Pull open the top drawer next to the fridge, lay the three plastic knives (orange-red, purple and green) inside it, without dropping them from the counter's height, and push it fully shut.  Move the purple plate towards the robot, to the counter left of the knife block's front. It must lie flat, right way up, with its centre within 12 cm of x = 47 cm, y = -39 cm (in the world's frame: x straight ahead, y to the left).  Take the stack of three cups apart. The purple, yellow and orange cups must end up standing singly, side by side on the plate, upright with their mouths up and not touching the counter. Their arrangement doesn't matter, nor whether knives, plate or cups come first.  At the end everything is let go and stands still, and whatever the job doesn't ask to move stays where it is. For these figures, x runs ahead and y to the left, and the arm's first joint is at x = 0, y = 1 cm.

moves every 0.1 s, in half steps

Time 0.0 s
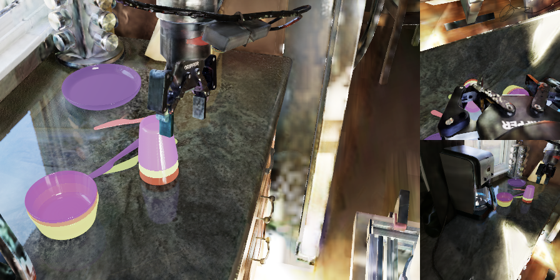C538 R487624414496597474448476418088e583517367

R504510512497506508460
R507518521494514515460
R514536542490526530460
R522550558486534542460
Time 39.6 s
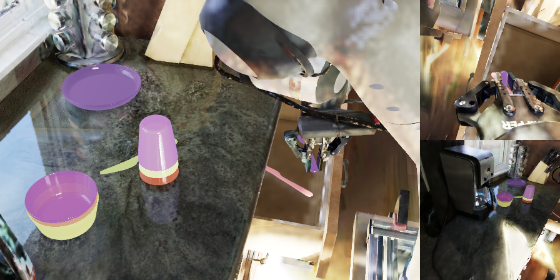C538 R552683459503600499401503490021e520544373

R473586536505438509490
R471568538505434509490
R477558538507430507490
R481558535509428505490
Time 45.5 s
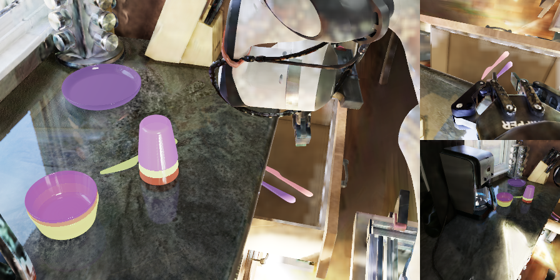C538 R544667468511595529503528404036e532531365

R356424496486450484500
R345430501481460480500
R342430512481468478500
R341428516481474476500
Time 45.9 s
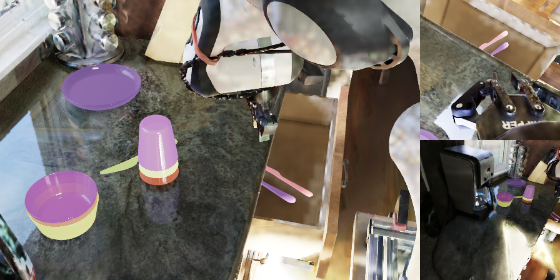C538 R522660464510598519527516405036e532532356

R343430518481476476500
R340434514478476475500
R340452514477472481500
R340468514474468487500
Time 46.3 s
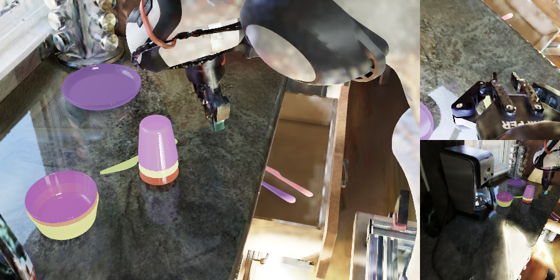C538 R498654462514599508542501409036e527535358

R359498514474466500500
R378520511471464510500
R415530510475470512500
R438530505480476513500
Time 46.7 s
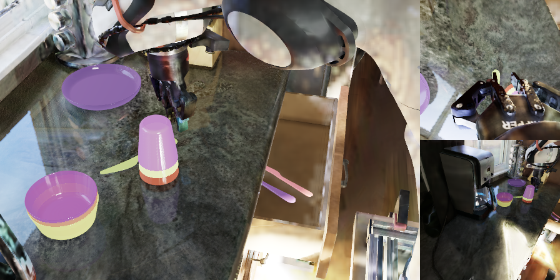C538 R481657463507600498557494418036e524538368

R462518501487486506500
R475510497492492501500
R483504494494496497500
R487504492495498497500
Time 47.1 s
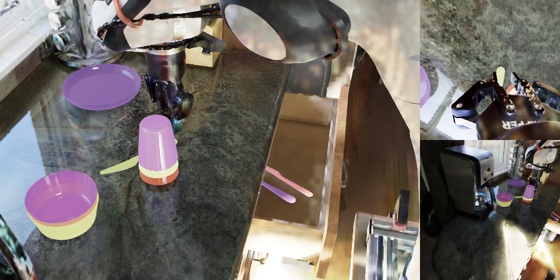C538 R478658464504600495561494421036e524539371

R489504491495500495500
R491504493495500495500
R494504497
R496504503
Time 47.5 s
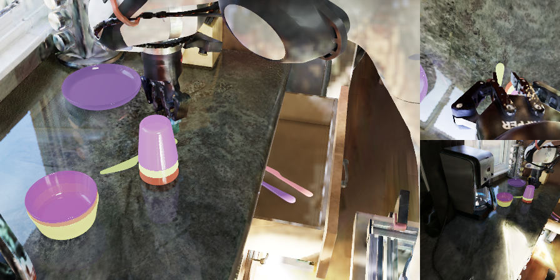C538 R477658462504600493562492422036e523539372

R501506506
R503506506
R503506504
hold
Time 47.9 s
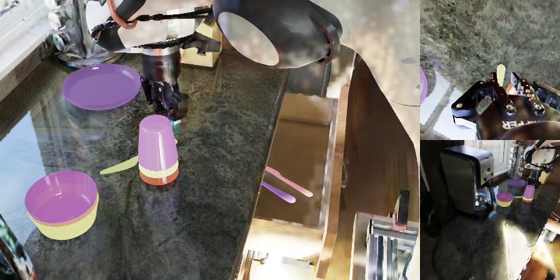C538 R477659463506600493562491422036e522541372

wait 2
R502496498
R502496498
R502496498
R502496498
R502496498
R502496498
R502496498
R502496498
R502496498
R502496498
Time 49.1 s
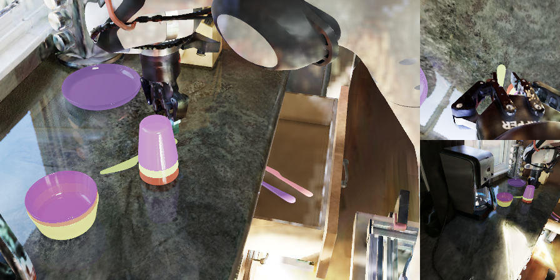C538 R477659463506600493561491422036e522541372

hold
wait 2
R504502497
R504502497
R504502497
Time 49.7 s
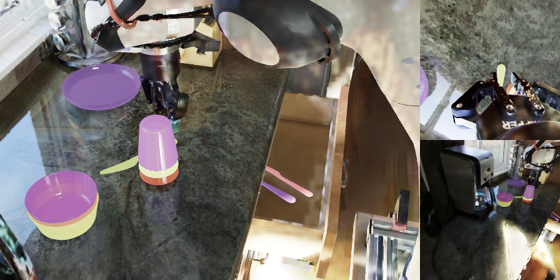C538 R477658463506600493561491422036e522540372

hold
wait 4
R502514500
R502526502
R502528502
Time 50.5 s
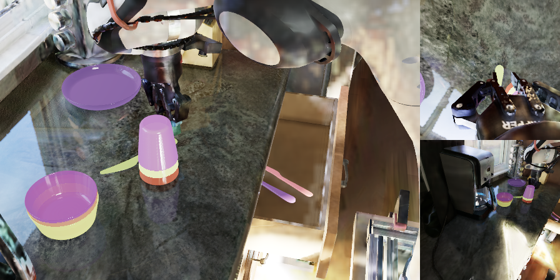C538 R478659462507599492561490421036e522540372

R499534504
R497534508
R495534511
R494536515
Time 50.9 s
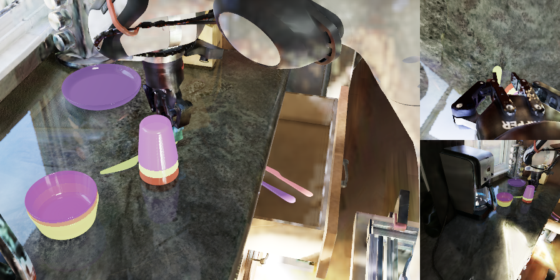C538 R479662461507599492561489422036e522541372

R492536517
R492532517
R492532517
R490534518
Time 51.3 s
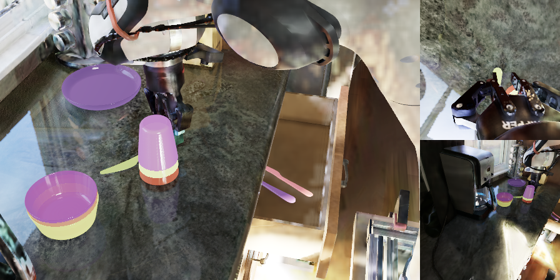C538 R479664461508599492561489422036e522541372

R490530518
R490528518
R490524518
R490522518
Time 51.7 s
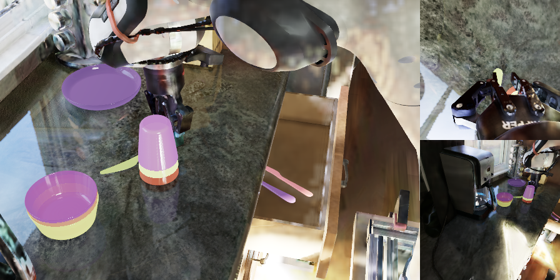C538 R479665461508599492561489421036e521542373

R490520516
R492518515
R494512513
R493506509
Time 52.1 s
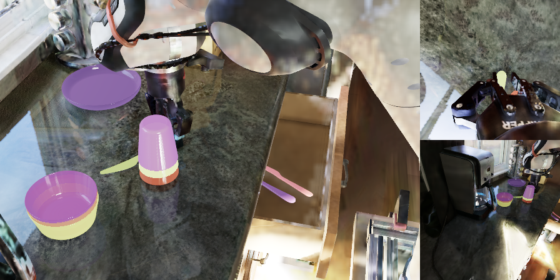C538 R479667463506600493561491421036e520543373

R493500505
R494498503
R496498501
hold
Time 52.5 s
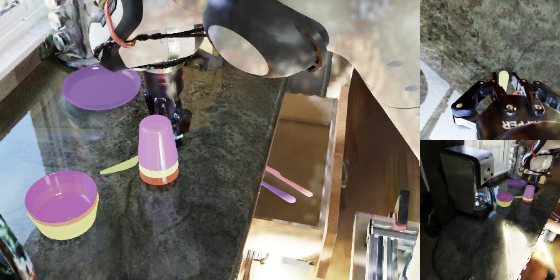C538 R478667463506600494561491421036e519544373

hold
hold
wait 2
R502498498500500500465
R502498498500500500465
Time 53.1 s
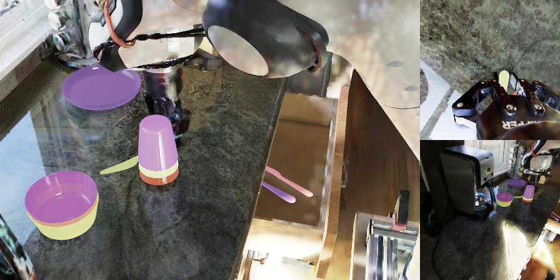C538 R478667463506600494561491422027e519544374

R502498498500500500469
R502498498500500500479
R502498498500500500480
R502498498500500500480
R502498498500500500480
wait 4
R502474498
R502450498
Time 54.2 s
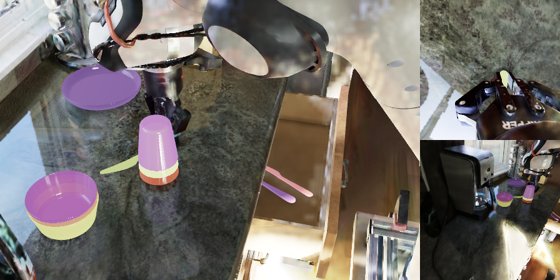C538 R478667464506600494561492422021e520543374

R523422523498514500490
R545400544498528500490
R571410559498548498490
R588428565497562496490
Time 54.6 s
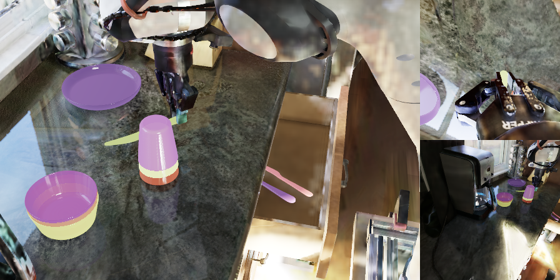C538 R484655471504600494550493414021e523540374

R593454546495570495490
R591472528497574492490
R584484507497576490490
R580490491496576488490
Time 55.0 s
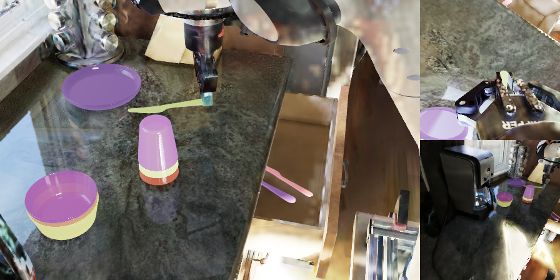C538 R498651477504600492516491402021e526538377

R576492481497576490490
R576492479499576490490
R575492475499578492490
R575494473499578494490
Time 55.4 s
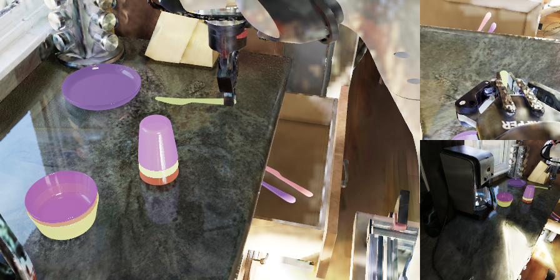C538 R510651476506599490478491403021e528536375

R573496470499578496490
R569498470502578498490
R564502467504578499490
R562506467506578499490
